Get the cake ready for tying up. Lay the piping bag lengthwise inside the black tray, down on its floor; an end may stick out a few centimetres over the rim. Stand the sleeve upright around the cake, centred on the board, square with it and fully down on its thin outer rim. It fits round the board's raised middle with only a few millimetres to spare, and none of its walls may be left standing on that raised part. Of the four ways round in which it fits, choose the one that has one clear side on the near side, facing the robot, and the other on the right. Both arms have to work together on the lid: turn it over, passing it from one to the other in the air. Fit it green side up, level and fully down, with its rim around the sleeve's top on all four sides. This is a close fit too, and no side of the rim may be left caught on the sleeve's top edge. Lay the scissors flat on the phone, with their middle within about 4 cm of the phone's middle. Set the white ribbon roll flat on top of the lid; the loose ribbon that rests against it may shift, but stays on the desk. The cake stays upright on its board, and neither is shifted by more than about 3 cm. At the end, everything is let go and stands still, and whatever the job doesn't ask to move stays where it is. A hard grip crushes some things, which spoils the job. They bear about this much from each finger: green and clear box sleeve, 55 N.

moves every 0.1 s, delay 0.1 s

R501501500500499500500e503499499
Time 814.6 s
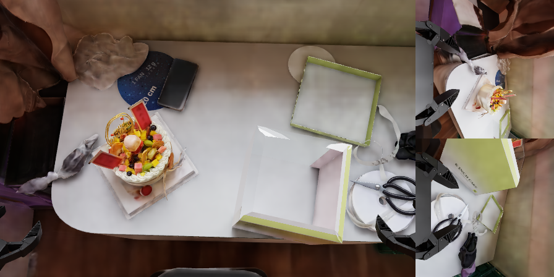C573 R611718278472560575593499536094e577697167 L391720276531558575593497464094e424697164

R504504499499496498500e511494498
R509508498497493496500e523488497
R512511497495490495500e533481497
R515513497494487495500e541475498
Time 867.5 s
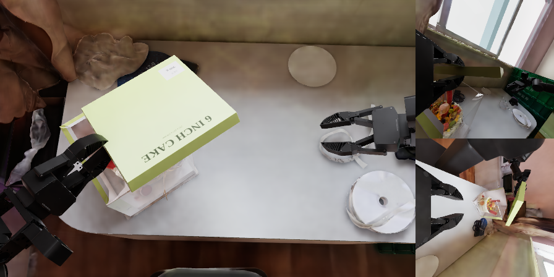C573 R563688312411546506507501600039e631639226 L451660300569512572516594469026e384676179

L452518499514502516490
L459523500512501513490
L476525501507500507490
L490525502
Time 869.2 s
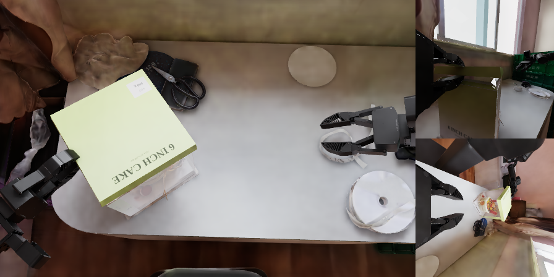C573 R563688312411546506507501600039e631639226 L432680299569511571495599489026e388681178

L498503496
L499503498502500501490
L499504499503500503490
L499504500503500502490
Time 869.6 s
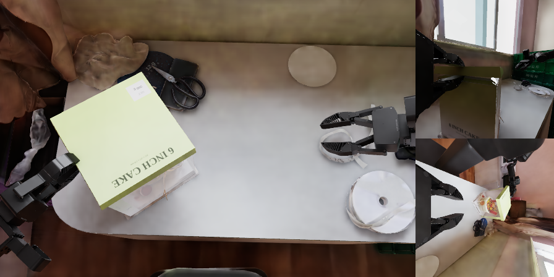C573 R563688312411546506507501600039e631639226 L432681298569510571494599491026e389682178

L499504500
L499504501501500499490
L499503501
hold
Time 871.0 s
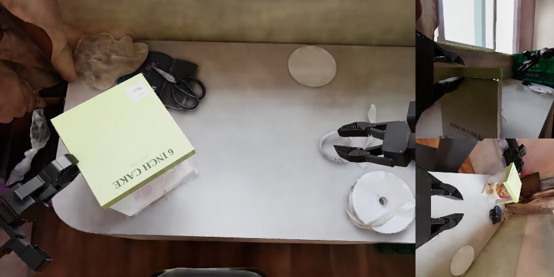C573 R575698312423560523539514591039e632645213 L431683298569508572493600495032e390684178

R529518499489523491500 L490501491500498500500
R529518500489523490500 L488501489500497500500
R529518500489523489500 L486500488499496500500
R528517500490523490496 L484492479494493503500
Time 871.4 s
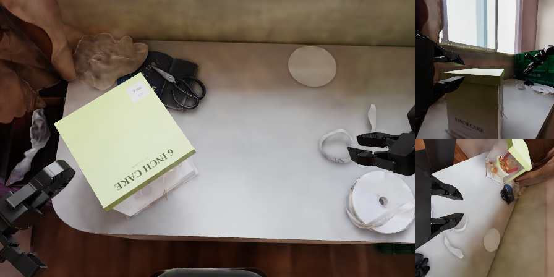C573 R589707311444575536571521568039e632647209 L427683295567508574493600495032e392684174

R529518500490522490500 L482485471489490506500
R530518500489521490500 L483482469488489508500
R528517500490520491500 L484482470488490509500
R528517501490520491500 L488486476490493507500
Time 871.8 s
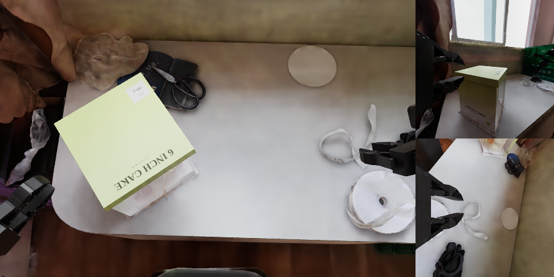C573 R602716311471588537593517533036e632644215 L419676283554524581487597479032e398674160

R529519499490520491500 L491490483493494505500
R530520499489521491500 L496496491496497502500
R530521498489522491500 L499499497
R525517499491517492500
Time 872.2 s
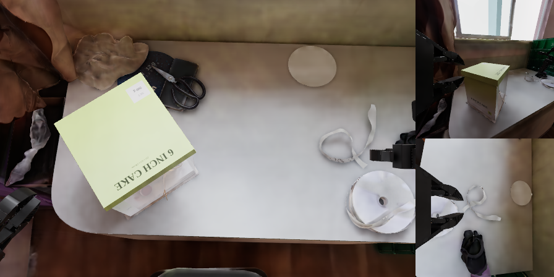C573 R611722310489595529599510505036e632640222 L415672278547534582484594471032e401667153

R519514498493512494500
R510507499497506497500
R504503499
hold
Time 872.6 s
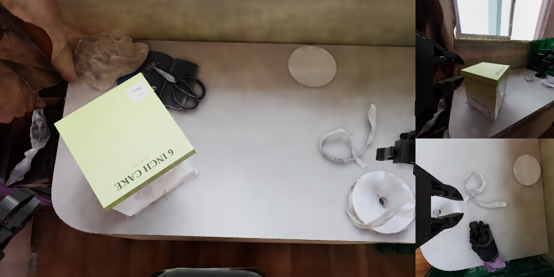C573 R619727310502598521599501486036e631638228 L416672278547534581484594470032e401667153

hold
R509506498500502499500
R517512497500503499500
R517523495499503499500
R513530496499503499500
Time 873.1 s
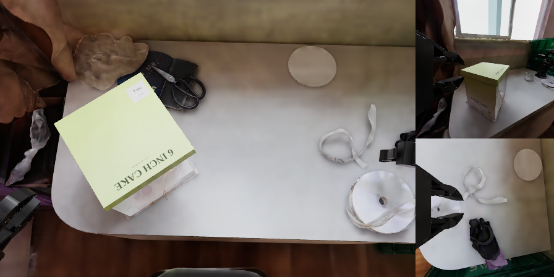C573 R623731309503598521599500483036e631638228 L415673278547534581484594470032e401667153

R506533496
R503531498
R500525493
R500519489500498499500
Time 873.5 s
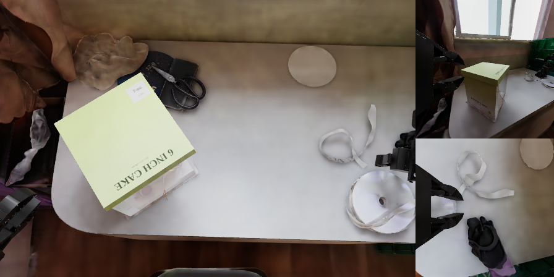C573 R625742309504598521598500481036e631639230 L415673278547534581484594470032e401667153

R496510484500497500500
R495503480500497500500
R495500479500496500500
R494498481500496501500
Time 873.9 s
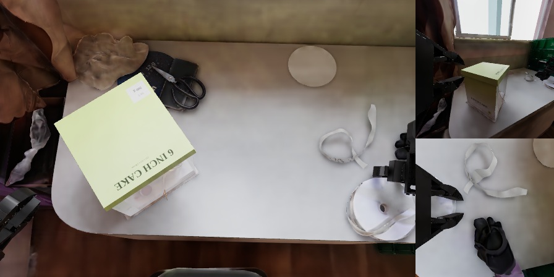C573 R625747301504598520599499485036e632642224 L415673278547534581484594470032e401667153

R494498483500496501500
R495498484500496500500
R496498487500497500500
R497499491
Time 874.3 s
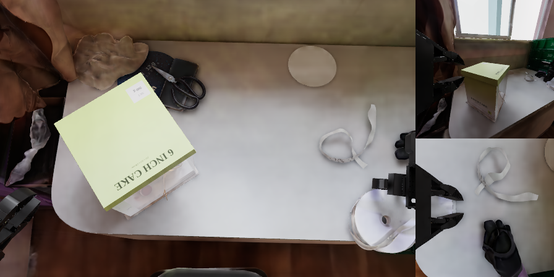C573 R623747294503598520599499490036e632644217 L415673278547534581484594470032e401667153

R498499497
R498499499
R499498500
hold
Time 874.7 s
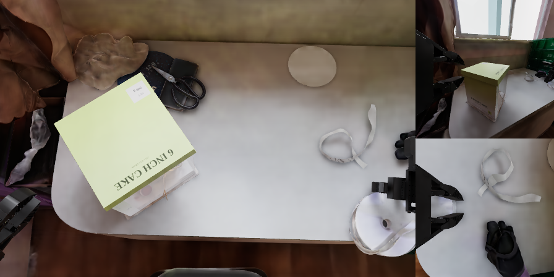C573 R622747292503598520600499491036e632645214 L415673278547534581484594470032e401667153

hold
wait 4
R500494501
R500487502
R500475505501499500500
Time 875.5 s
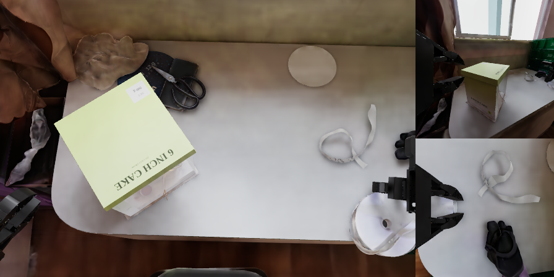C573 R622745292503598520600499491036e632646213 L415673278547534581484594470032e401667153

R500467505502498499500
R500471493508492490500
R499479478514486482500
R493487470514485482500
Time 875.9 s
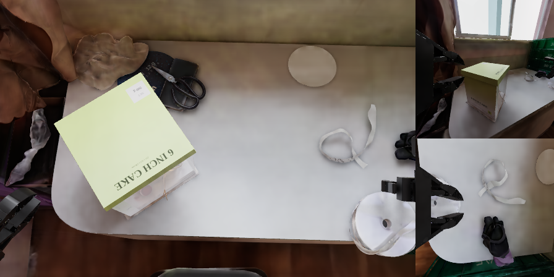C573 R624734290512595528599488498036e631648205 L415673278547534581484594470032e401667153

R493489473514485483500
R493492475512486485500
R492494475510489487500
R493496477509489487500
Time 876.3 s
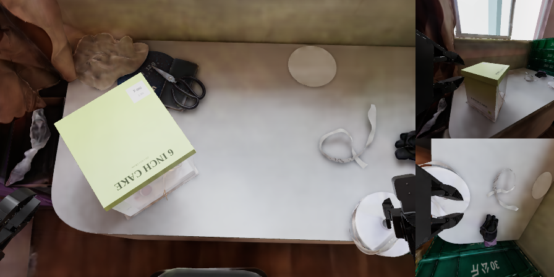C573 R623730281527584546592463512036e624656182 L415673278547534581484594470032e401667153

R493499475508489487500
R492501472507489488500
R493503470507490488500
R495506467508489487500
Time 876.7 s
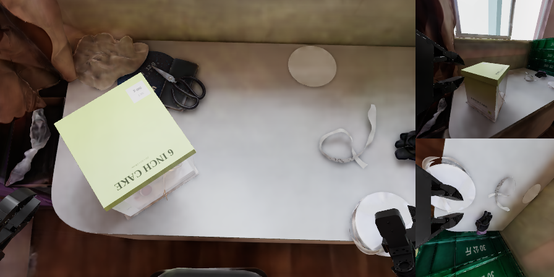C573 R622726274536568564579442518036e616646164 L415673278547534581484594470032e401667153

R495508465508489486500
R498512458508488484505
R497512457511486482505
R498518449512484479513
